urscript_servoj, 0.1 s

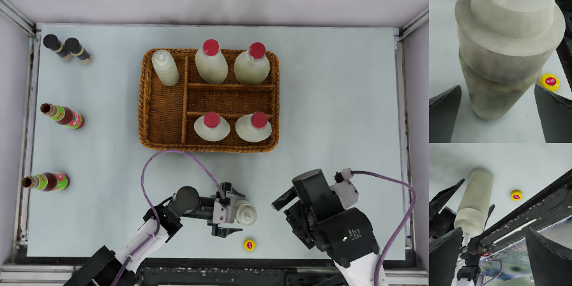R joints 24 86 90 -90 0 74, 218 -170 214, 8 3 -100, -77 -64 -8, 71. L joints -43 109 41 47 52 10, 211 -71 65, -12 -97 -22, -99 9 12, 84. Camera 302 1 1008, 11 0 -99, 1 -100 0
servoj([0.4276, 1.5046, 1.5787, -1.5694, -0.0056, 1.2984]) # right
rq_move(44) # right
servoj([-0.7549, 1.9072, 0.7087, 0.8122, 0.9019, 0.1750]) # left
rq_move(4) # left

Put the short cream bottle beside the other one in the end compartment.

servoj([0.3662, 1.4386, 1.5440, -1.5861, -0.0069, 1.1301]) # right
rq_move(40) # right
servoj([-0.7667, 1.8371, 0.7496, 0.7994, 0.9371, 0.2034]) # left
rq_move(1) # left
